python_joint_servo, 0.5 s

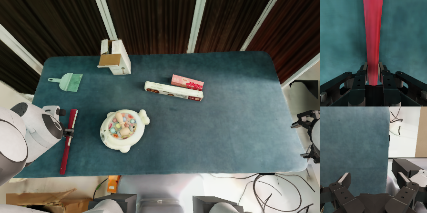R joints -12 -43 -18 -153 -13 111 22, 280 -427 315, 0 0 -100, -100 -5 0, 85. L joints 18 16 14 -149 -14 164 -3, 356 494 26, 0 0 -100, 5 -100 0, 19. Camera 150 7 871, 40 3 -92, 2 -100 -2
right.servo_j([-0.207, -0.750, -0.310, -2.669, -0.227, 1.937, 0.379])
right.gripper.move(0.085)
left.servo_j([0.321, 0.274, 0.237, -2.605, -0.239, 2.864, -0.056])
left.gripper.move(0.019)

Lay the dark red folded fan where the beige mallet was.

left.servo_j([0.322, 0.279, 0.234, -2.600, -0.241, 2.865, -0.056])
left.gripper.move(0.045)
